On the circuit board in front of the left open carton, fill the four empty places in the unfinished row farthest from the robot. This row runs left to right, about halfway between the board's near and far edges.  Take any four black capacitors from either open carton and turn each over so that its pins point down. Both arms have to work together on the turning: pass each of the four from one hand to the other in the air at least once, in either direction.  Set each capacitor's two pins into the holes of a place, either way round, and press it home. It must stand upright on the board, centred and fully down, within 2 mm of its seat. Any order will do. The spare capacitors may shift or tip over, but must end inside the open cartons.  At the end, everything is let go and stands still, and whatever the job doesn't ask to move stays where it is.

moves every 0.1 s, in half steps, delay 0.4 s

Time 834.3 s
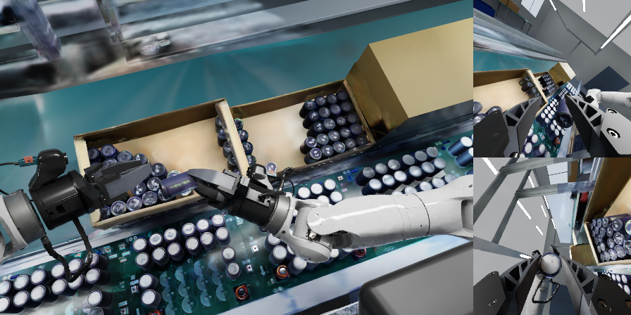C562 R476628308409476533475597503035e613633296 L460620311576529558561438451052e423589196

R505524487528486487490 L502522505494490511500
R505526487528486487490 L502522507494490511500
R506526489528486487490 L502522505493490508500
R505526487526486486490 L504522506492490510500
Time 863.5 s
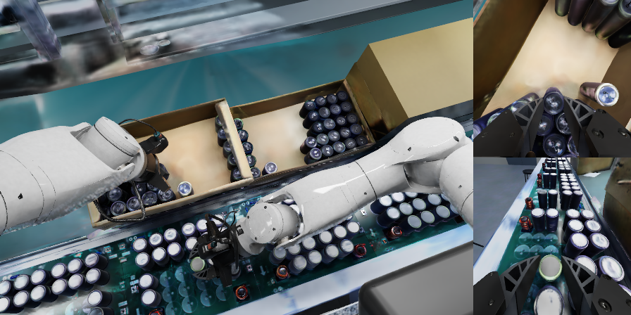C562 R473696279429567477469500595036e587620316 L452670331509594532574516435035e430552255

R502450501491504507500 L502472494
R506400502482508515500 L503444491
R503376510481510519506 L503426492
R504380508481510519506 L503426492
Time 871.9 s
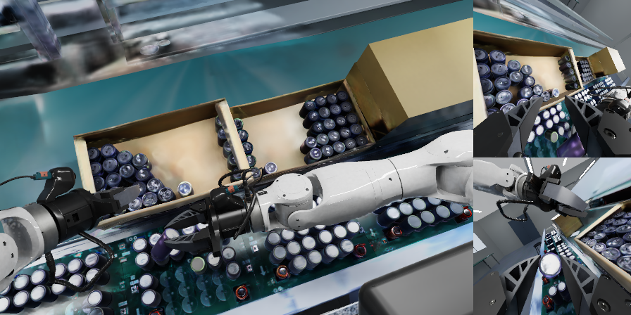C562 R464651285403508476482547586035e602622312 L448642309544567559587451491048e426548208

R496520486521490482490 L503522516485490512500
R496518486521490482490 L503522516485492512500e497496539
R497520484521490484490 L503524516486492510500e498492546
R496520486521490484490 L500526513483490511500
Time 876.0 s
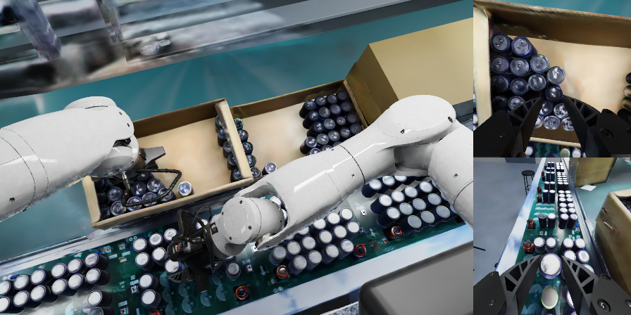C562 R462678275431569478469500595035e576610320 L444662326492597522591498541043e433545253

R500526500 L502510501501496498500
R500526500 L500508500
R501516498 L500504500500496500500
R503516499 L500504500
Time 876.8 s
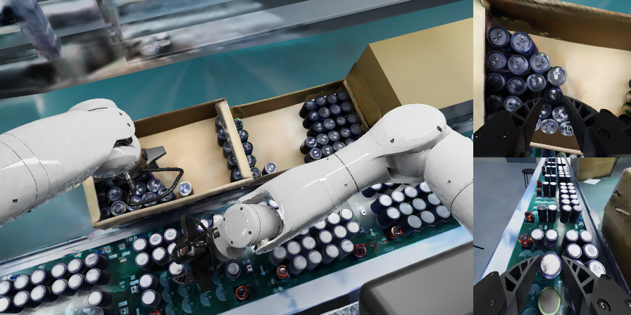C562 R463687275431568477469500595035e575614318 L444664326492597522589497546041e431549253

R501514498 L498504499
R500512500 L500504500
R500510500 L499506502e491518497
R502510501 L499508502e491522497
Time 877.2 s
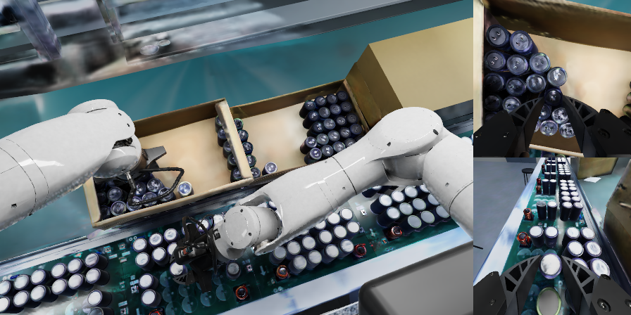C562 R463690276431568477469500595035e575615317 L444665326492597522589497546041e429552252

R503508499 L500510500
R500508500 L500508500
R500508500 L499508502
R502508501 L499508502
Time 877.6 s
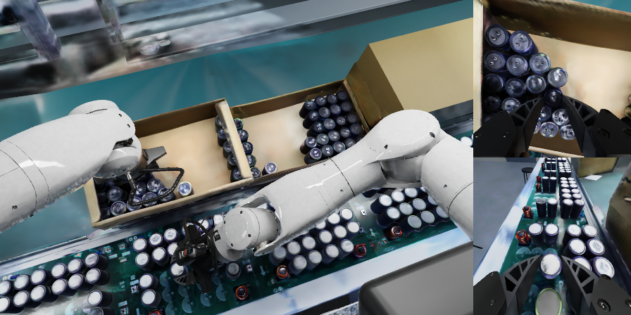C562 R463693275431568477469500595035e574616317 L444665327492597522589497546041e428553252

R502506501 L499506502e494516498
R502508501 L499506502e492518497
R502508501 L500508500
R502508501 L500508500
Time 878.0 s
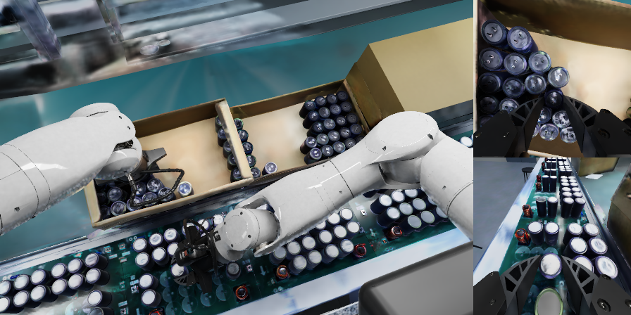C562 R463694275431568477469500595035e574616316 L443667327492597522588497547041e427555252

R502508501 L499506502
R502510501 L499506502
R502510501 L499506502
R502510501 L501508503
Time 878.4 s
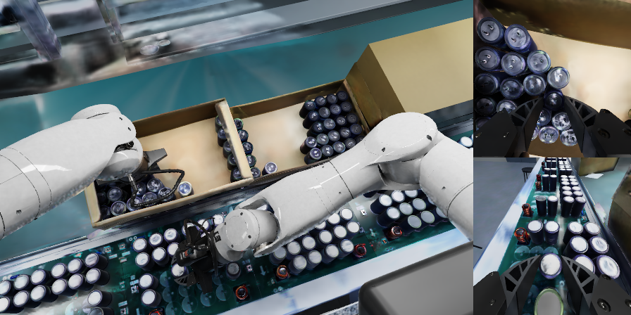C562 R463695275430568477469500595035e574617316 L443668327492597522588497547041e426557252

R502508501 L501506503e494516500
R502506501 Le492514497
R502506501
R502506501
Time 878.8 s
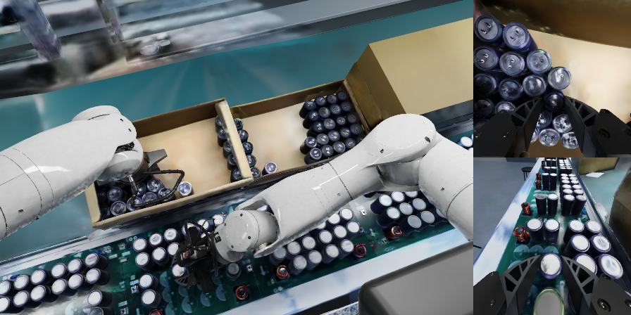C562 R462696275430568477469500595035e573617316 L443669327492597522588497547041e426558252

R504506501
R504506501
R504506501
R504506501
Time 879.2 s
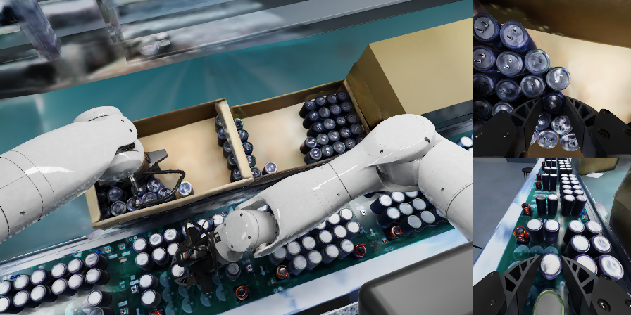C562 R462696275430568477469500595035e573617316 L443670327492597522588497547041e426560252

R504506501
R504506501501502498514 L500502500500500500460
R504506501501502498512 L500500500500500500460
R504506501500500500510 L500500500500500500466
L500500500500500500466
L500500500500500500466
hold
R517454506486506504500 L501474496
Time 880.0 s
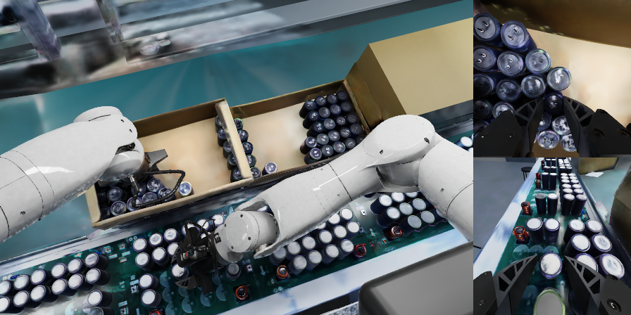C562 R462697275430568477469500595045e573618315 L443670327492597522588497547035e426560252

R535408510473512505500 L503448491
R539388520468514508506 L505432493
R541390517467512509506 L504430495
R538400518467514509500 L506434494504504499490
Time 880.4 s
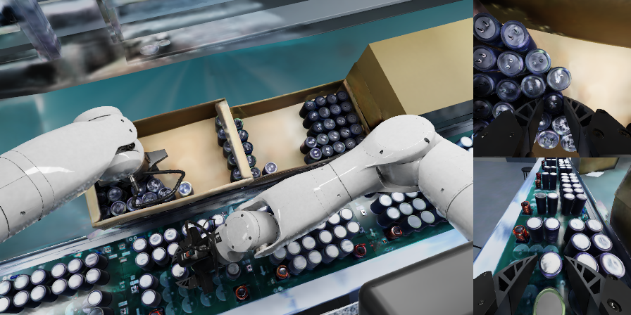C562 R463697275430568477469500595046e573618315 L443670327492597522588497547035e426560252

R536408519467514509500 L508438494506508500490
R527430518467514509500 L513452492509516499490e484508450
R519448519467516509500 L517464489513524500490e480518444
R516464514465516509500 L520474486515528499490
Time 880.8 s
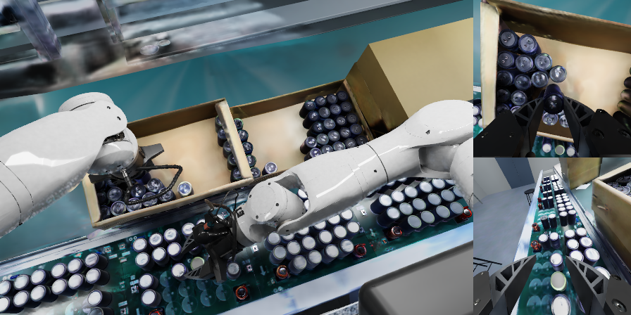C562 R472675277425558468478524595051e591612319 L444658324492597521588497547035e425556245

R514470515465514509500 L524478487515532499490
R512478515465514509500 L522482487515532499490
R508482518468514508500 L522484485517534500490
R507488515468514508500 L522488485517534500490
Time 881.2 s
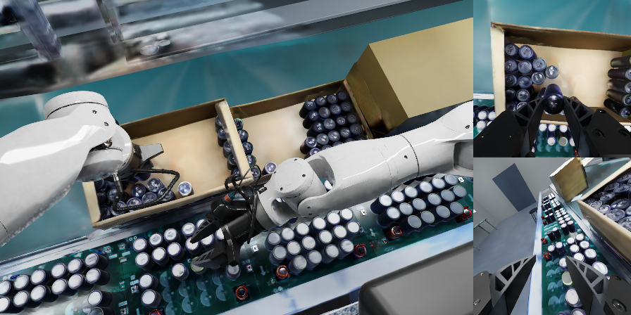C562 R477662281418544464486546588051e604611318 L447650322495596529594495534035e422557236

R505488517468514508500 L524490485517534500490
R507490517468514508500 L524490485517534500490
R507488517468514508500 L524488485515534499490
R507492517468514508500 L522488485515534499490
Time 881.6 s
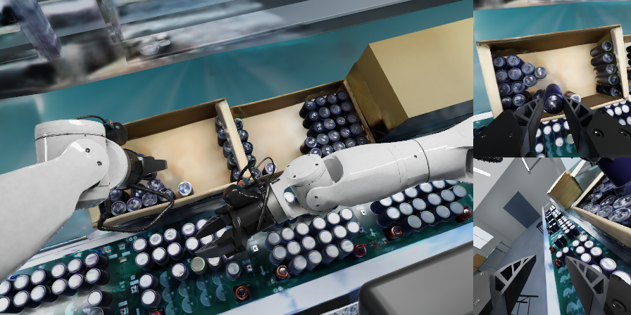C562 R479657283412529462490566574051e611613315 L451647320503592540599494508035e419563224

R507490517468514508500 L522490485517534500490
R507492517468514506500 L524490485518534498490
R505490515469514508500 L524490485518534498490
R505490515469514508500 L522490487517532500490
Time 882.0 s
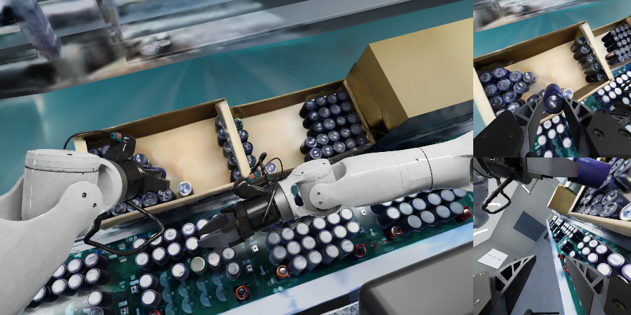C562 R481655286408516465493582557051e614616311 L456645317514587548598495481035e418573213

R507492515468514508500 L522490485515532499490
R507490517468514508500 L522490485515534499490
R507492515468514506500 L520492486517534500490
R507490517468514508500 L518494485516534502490
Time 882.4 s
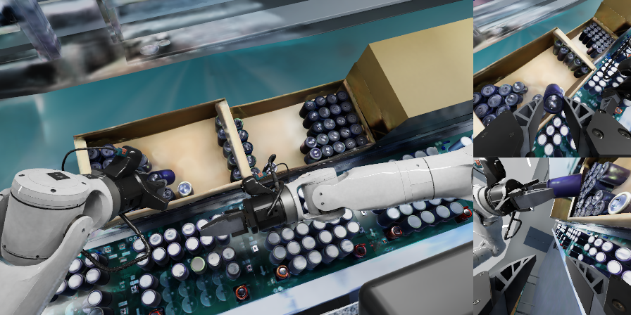C562 R482653288404503472492593536051e617620307 L460643314527581553590499456035e420582203

R507488515468514508500 L519494483515532501490
R507490515468514508500 L519494483515532501490
R507488515468514508500 L518494485515534501490
R507488515468514508500 L518492485515534501490
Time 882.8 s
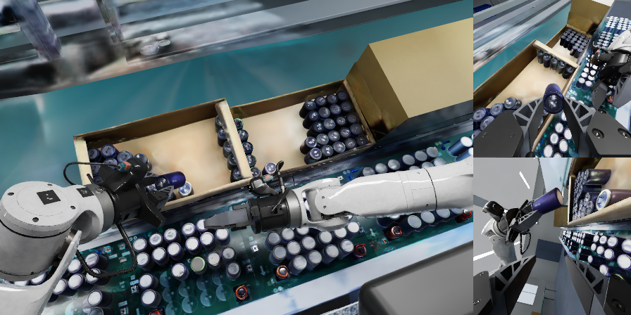C562 R483651291402493482490599514051e619623304 L465641311541574554575507434035e422587198

R507486515468514508500 L518492485515532501490
R505492510481510506500 L510496491508518501490
R506490508483508505500 L507498492506516502490
R506488513476510506500 L514494490510524501490
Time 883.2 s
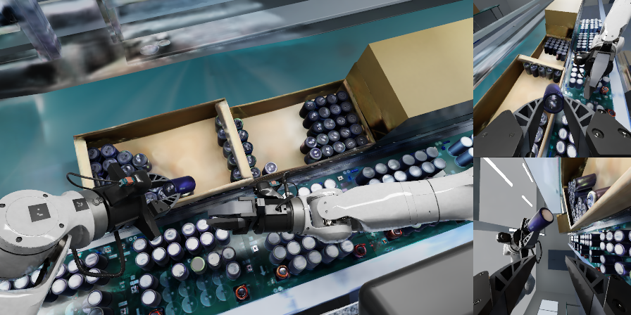C562 R485649295401485495485598490051e620626300 L470639308554568550555516418035e423588196

R505488510478510507500 L512494490508522501490
R505488515475512506500 L512492490508522501490
R508480520468514508500 L515486488512528502490
R510478519465514509500 L515484486514530503490
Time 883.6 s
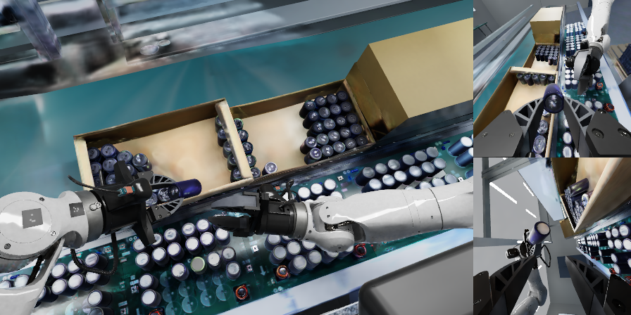C562 R486647297402481505480595474051e622627297 L473637306562564545541523412035e422588197

R512482519465514509500 L515484488514530503490
R512482519465514509500 L517484489512530502490
R512482521465514509500 L517484489513530500490
R506486513481508506500 L509492493508516501490
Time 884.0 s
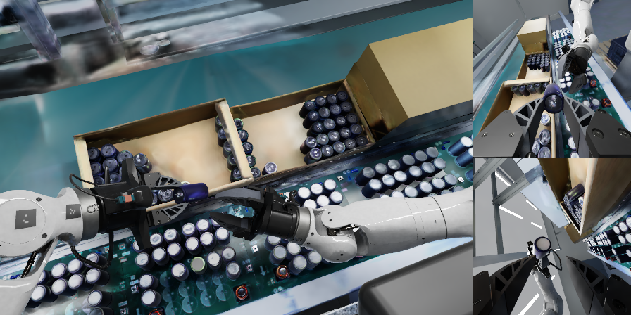C562 R487644300404479518473586457051e623629294 L476635303569561538523531408035e421585200

R501494503
hold
hold
hold
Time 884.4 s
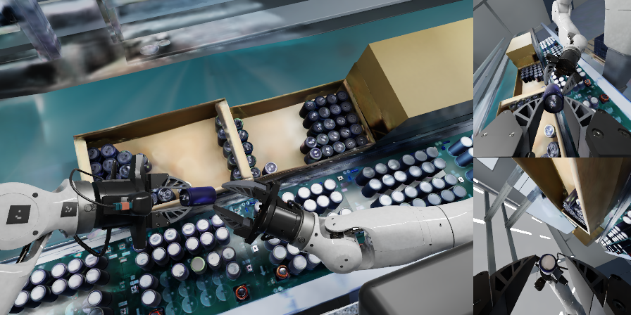C562 R489641304407480531464572441051e624631290 L479632301576558529505539408035e420582203

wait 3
R491494501
R484492503
R477486500
R475484498
R477480494
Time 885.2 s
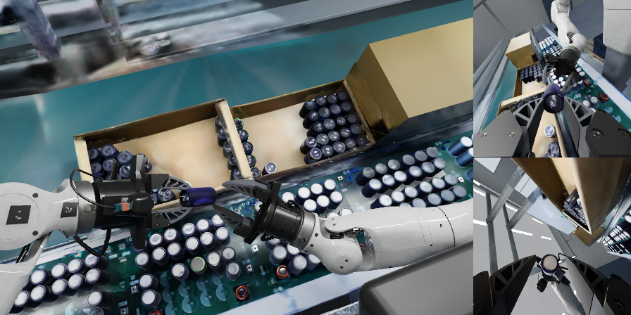C562 R489641304408480533463571440051e624631290 L479632300576559528503540408035e420582203

R479480494e490516488
R486488497500498500460e496512486
R496496501498500499460
R500500500499500497463
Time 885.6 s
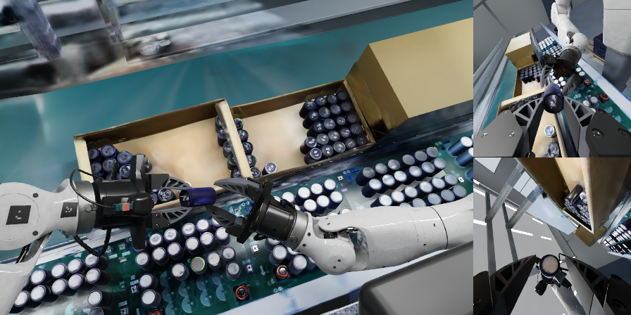C562 R485638304408480533463571440051e621633290 L479632300576559528503540408035e420582203

R500500500500500500466
R500500500500500500466
R500500500500500500466
L500500500500500500518
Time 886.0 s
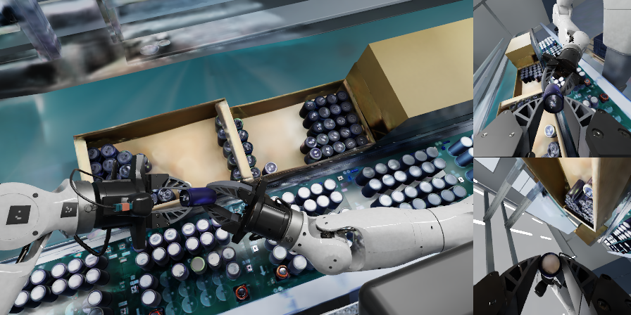C562 R483636303408480533463571440035e620634289 L479632300576559528503540408035e420582203

L500500500500500500518
L500500500500500500516
hold
hold
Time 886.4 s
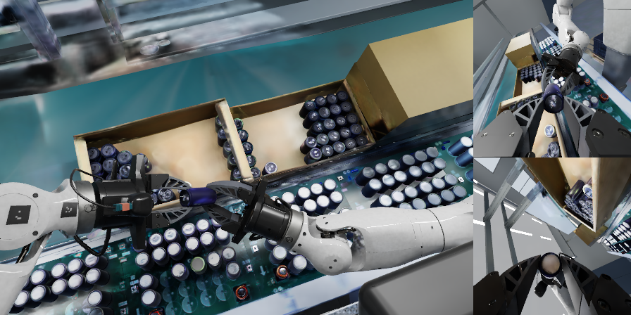C562 R483636303408480533463571440035e620634289 L479632300576559529503540408035e420582203

hold
hold
R508508503 L492492497
R517514506 L483484494
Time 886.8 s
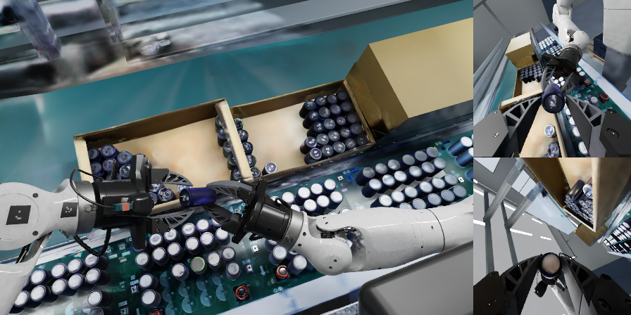C562 R483636303408480533463571440035e620634289 L479632300576559529503540408052e420582203

R510522501514494496490 L480482497
R498524493525490494490 L481486500
R489522490532488492490 L483486500
R486520485535486491490 L482486502
R485518484535486491490 L486490504
R483518483532486492490 L488492504
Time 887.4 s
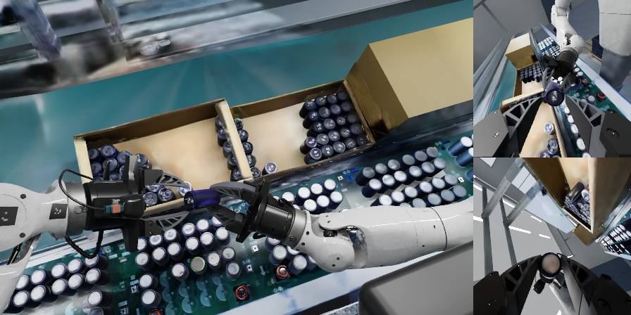C562 R484639303407479529466575444035e621633290 L477630299576559528503540408052e420583202

R481518483532486492490 L490494503
R482518485534486493490 L492494504
R482516485534486493490 L494496504
R482518485533486491490 L494496504
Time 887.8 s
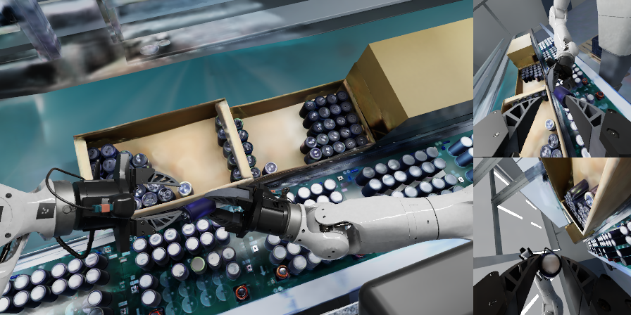C562 R482643300403480515475589462035e620631294 L474628298576559528503540408052e421584201

R483516483532486492490 L494496504
R483516483534486493490 L494494504
R481516483534484493490 L492496504
R483516483532484492490 L492496504
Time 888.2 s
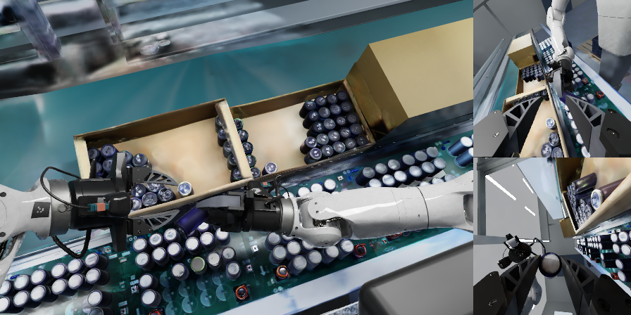C562 R478646297401483500484597483035e616630298 L473627299576559528503540408052e421584201

R482516485532486492490 L495496502
R483516483534486493490 L495496502
R483516483534486493490 L494496504
R483518483533486491490 L494496506
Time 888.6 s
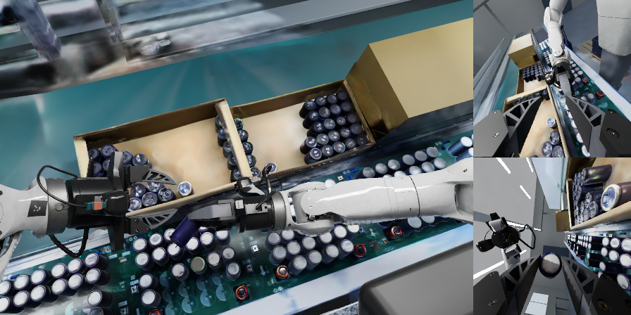C562 R475649293401490486489599506035e612628303 L472627299576559528503540408052e421584201

R483516483533486491490 L494496504
R483514483534486493490 L494496504
R483516483534486493490 L494496504
R483518483532486492490 L494496504
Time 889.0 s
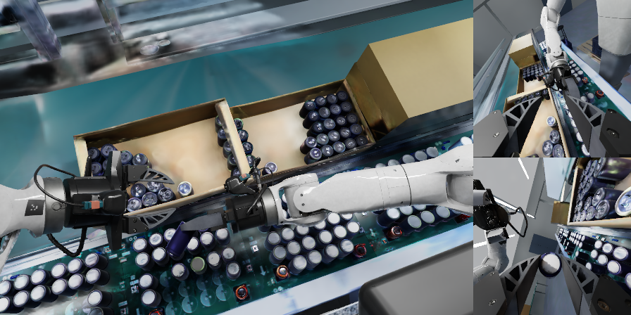C562 R471653289403501475493595530035e608625307 L472626299576559528503540408052e420584201

R483516483532486492490 L494496504
R483516483534484493490 L494496504
R483514483534484493490 L492496504
R483516483534486493490 L492496504
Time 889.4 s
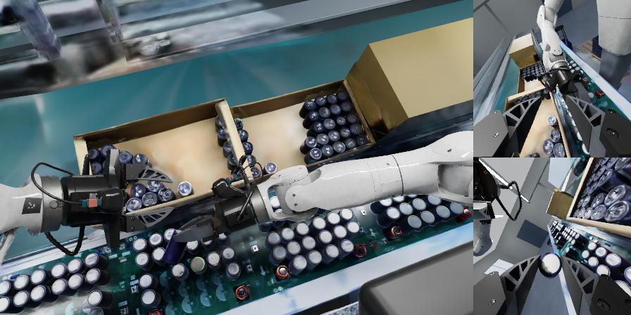C562 R468656286406512468495587549035e604622311 L471626300576559528503540408052e420583202

R483516483534486493490 L494496504
R484516479532486492490 L494496504
R483514481532486492490 L494496504
R483516481532484492490 L494496504
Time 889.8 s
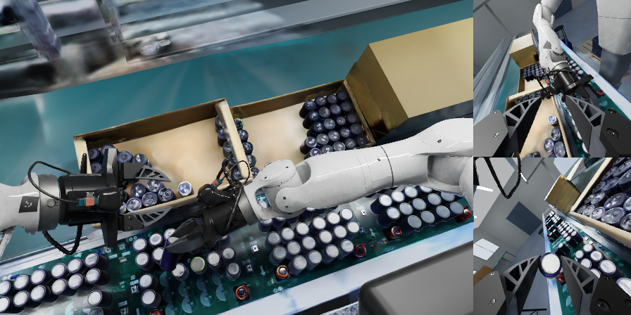C562 R464660283411527463492570571035e596618315 L470626300576559528503540408052e420583202

R483514481534484493490 L494496504
R485518484534486493490 L494496504
R485516484531486492490 L494496504
R486516485528488493490 L494496504
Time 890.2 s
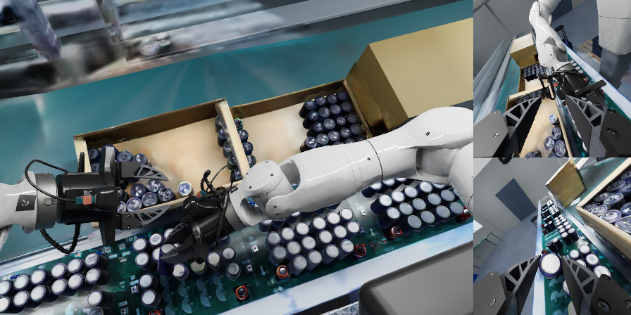C562 R461664280417541463488552585035e589615318 L469625300576559528503540408052e420582203

R488510492520492497490e475496499 L494496504
R493512491517492495490 L495496502
R489512494518492496490 L497496503
R490512492520492497490 L496496505
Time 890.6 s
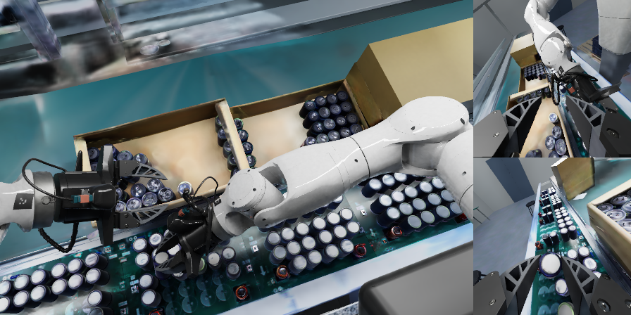C562 R458667276423554466482532593035e581611320 L469625301576559528503540408052e420582203

R491514495518494496490 L494496504
R492514493517494495490 L495496502
R493512495514494496490 L497498501
R495510496511494498490 L497498503
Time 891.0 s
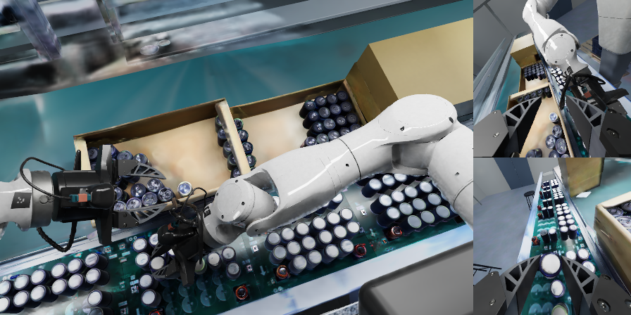C562 R456669275426560470477519595035e575609320 L468625301576559528503540408052e420582203

R496508501510496497490 L497498503
R496508501507498498490 L494496504
R496508501507498498490 L494496504
R497508501507498498490 L492496504
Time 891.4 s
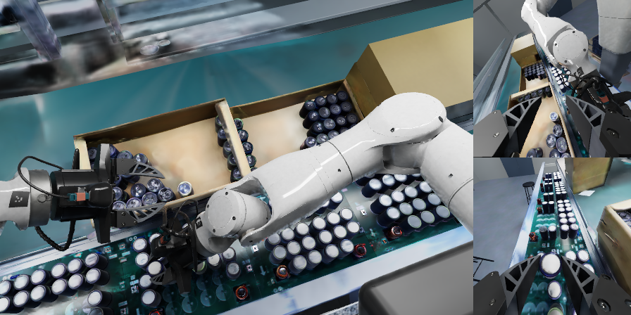C562 R455672273429565473473510596035e570608320 L468625301576559528503540408052e420581203

R497506501507498498490 L492496504
R499508502507498498490 L494496504
R497508501507498498490 L494498504
R499508502 L495498502
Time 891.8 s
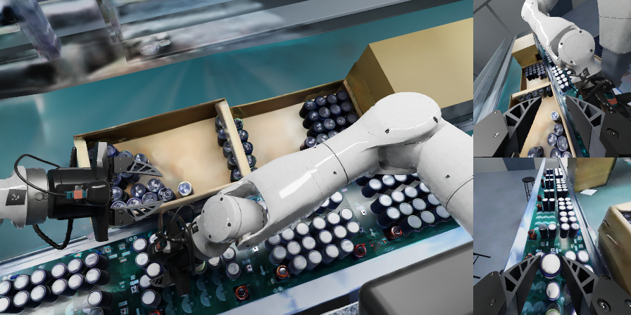C562 R454673272430567475472506596035e568607319 L467624302576559528503540408052e420581204

R499506502 L495498502
R499508504503498499490 L495496502
R497508501 L492496504
R497506501504500499490 L494496504
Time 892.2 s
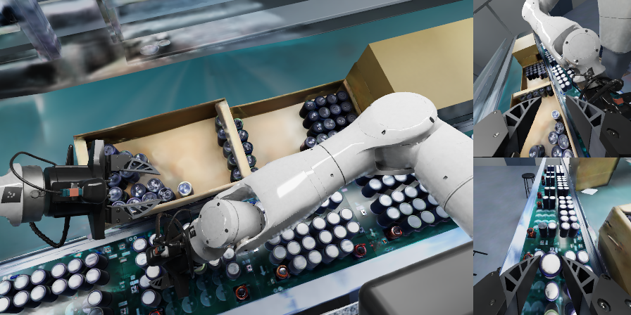C562 R453674272431568476470503595035e566607319 L466624302576559529503540408052e419580205

R499506502 L495498502
R500508500 L495498502
R501508498 L492496504
R500508500 L494496504
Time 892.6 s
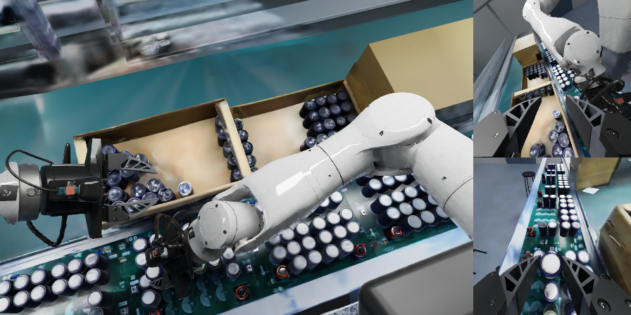C562 R453675272431569477470501595035e565607319 L465623303576559528503540408052e419580205

R500506500 L497498503
hold
hold
hold
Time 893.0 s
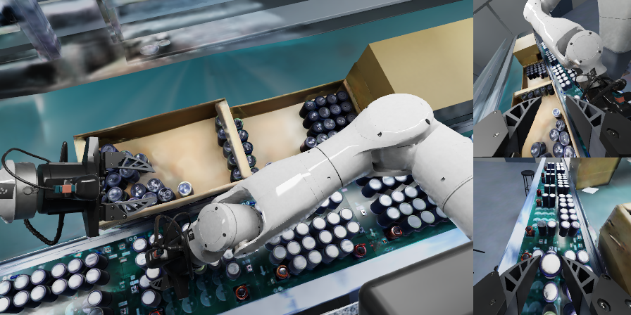C562 R453676272431569478470500595035e565607318 L464623303576559528503540408052e419579206

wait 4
R502510501499498502490
R503520499499498504490
R506528502
R504528501
R501526503
R500526500
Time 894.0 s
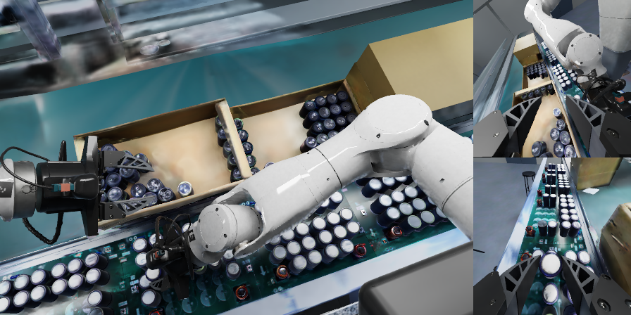C562 R453678272431568477469500595035e565608318 L463622303576559528503540408052e419579206

R500526500
R502526501
R502516501
R500514500
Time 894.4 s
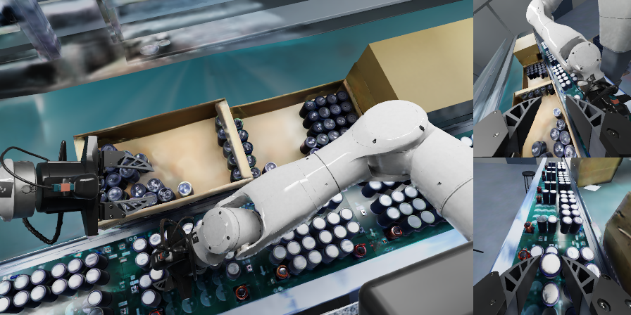C562 R453683272430568477469500595035e565610317 L463622303576559528503540408052e419579206

R498516499
R503518499
R502516501
R500514500
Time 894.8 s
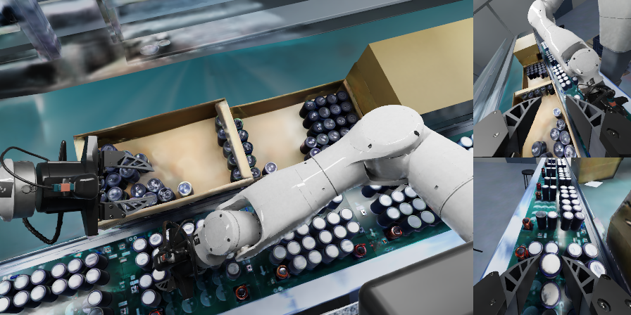C562 R453687272430568477469500595035e565612316 L463622303576559528503540408052e419579206

R500512500
R501512498
R500508500
R500506500
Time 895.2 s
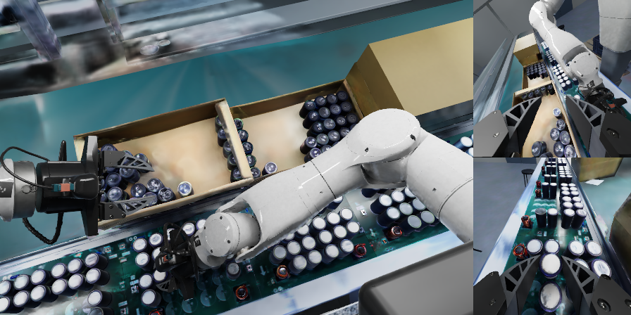C562 R453690272430568477469500595035e564613315 L463622303576559528503540408052e419579206

R500506500
R501508498
R500508500
R503508499
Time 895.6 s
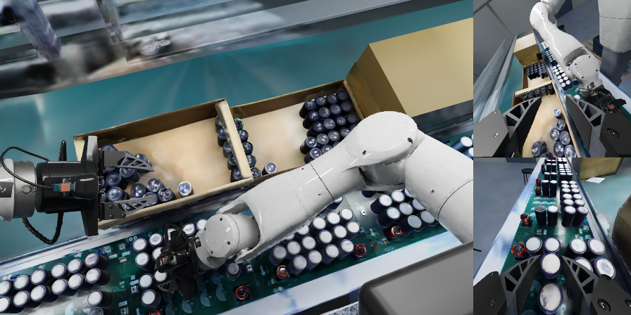C562 R453692272431568477469500595035e564614315 L463622303576559528503540408052e419579206

R501508498
R500506500
R503506499
R503508499
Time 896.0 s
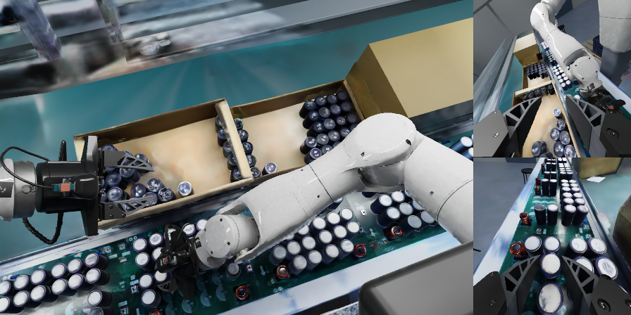C562 R453694272430568477469500595035e563615314 L463622303576559528503540408052e419579206

R503510499
R503508499
R503508499
R503508499
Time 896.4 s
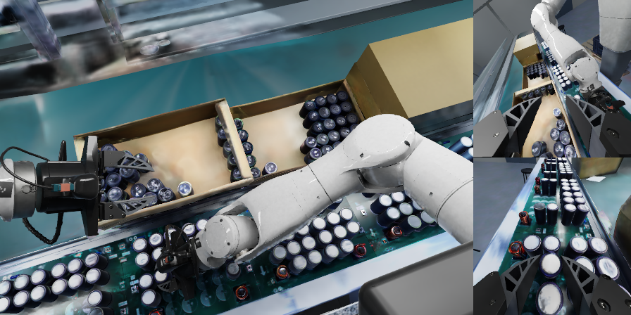C562 R453695272430568477469500595035e563615314 L463622303576559528503540408052e419579206

R503510499
R503510499
R503506499
hold
